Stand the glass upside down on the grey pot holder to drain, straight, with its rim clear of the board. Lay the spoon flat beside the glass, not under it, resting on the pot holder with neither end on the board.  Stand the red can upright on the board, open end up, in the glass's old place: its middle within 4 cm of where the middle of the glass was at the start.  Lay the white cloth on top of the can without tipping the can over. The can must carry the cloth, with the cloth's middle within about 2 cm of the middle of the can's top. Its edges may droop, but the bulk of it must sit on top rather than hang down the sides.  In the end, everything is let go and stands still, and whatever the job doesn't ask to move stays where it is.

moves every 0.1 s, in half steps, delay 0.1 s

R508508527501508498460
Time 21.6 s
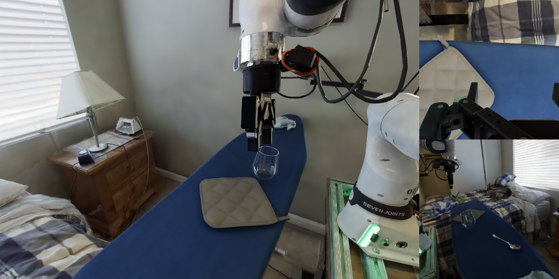C525 R527552345500595468447473420087e642466346

R514516556504514498460
R522524584507522497460
R521522581506520499462
R523522585507522500472
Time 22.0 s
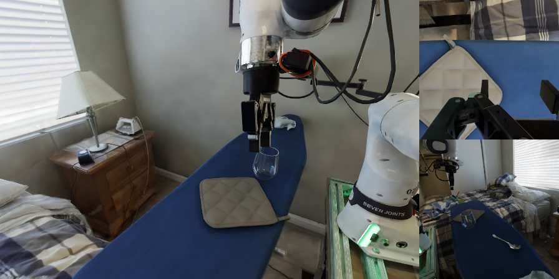C525 R528554351500595469442474422059e642466346

R524524588509524501481
R527526597510526500491
R525522583510522500500
R525522583510522500500
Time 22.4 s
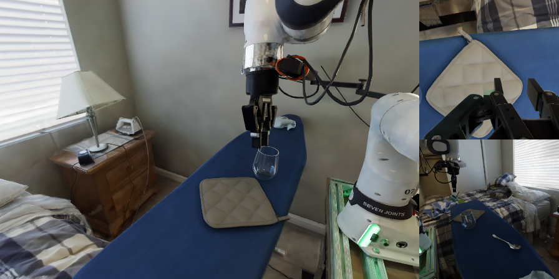C525 R531557362498596471434476428036e642467344

R524524588510524500500
R527526597510526500500
R523524582508522499500
R525524583508522499500
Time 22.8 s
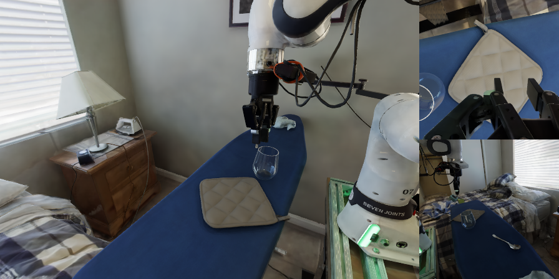C525 R534560374496596474427479435036e642467342

R524526588510524497500
R524530598511526498500
R520526583508522499500
R522528584507522497500
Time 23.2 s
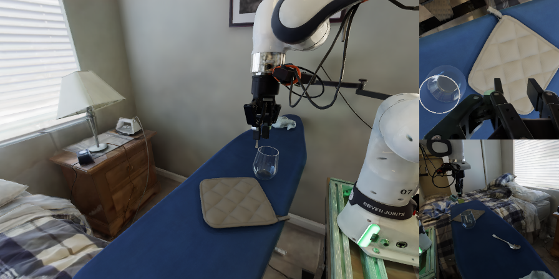C525 R537563385494597477420481442036e640466341

R523530589508524496500
R526532599511526495500
R522528584508522496500
R522528584508522496500
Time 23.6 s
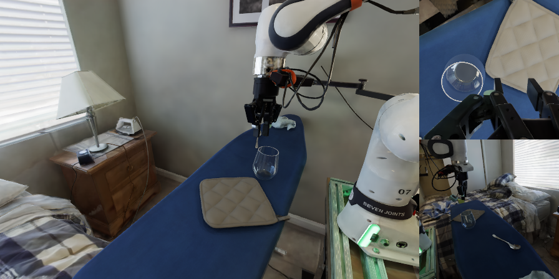C525 R540566396492598481415484451036e637465342

R523528589508522496500
R525530600508524496500
R521524585508520496500
R520524590508522496500
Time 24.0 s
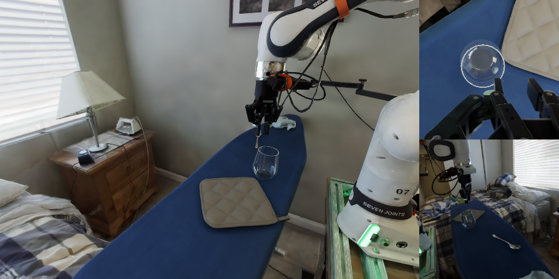C525 R543570407491598484410485459036e632464343

R519524594508524496500
R522524604509526494500
R519520587506522495500
R520522590506522495500
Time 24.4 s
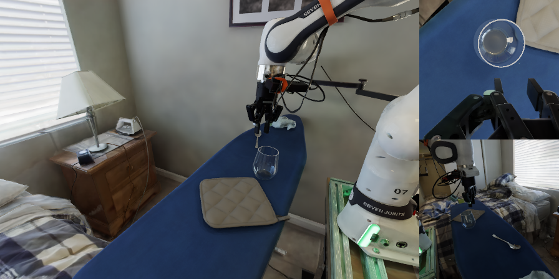C525 R546573419491599487406487469036e628462347

R519524594506522495500
R524526605509524494500
R520524590506520495500
R522524591506522495500
